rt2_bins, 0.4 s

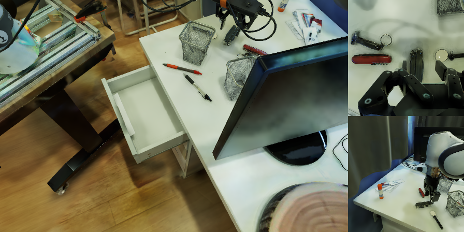R 399 576 55, 0 -2 -100, -98 -17 1, 60. Camera 668 -36 626, -30 34 -89, 75 66 1

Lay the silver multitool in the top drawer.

0 128 128 127 129 129 128 81
